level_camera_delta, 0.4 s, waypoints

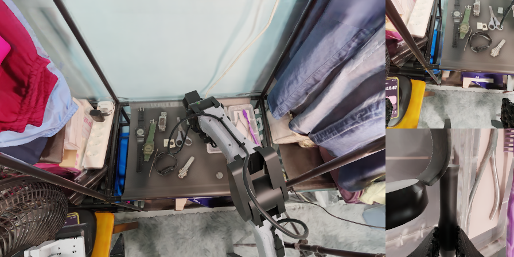R 123 733 309, 53 83 16, 83 -55 9, 16. L -176 454 -23, -8 73 68, 99 0 12, 94. Camera 754, 0 91 41, 100 0 0

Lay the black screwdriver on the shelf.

R499451499509500505498 L500500500
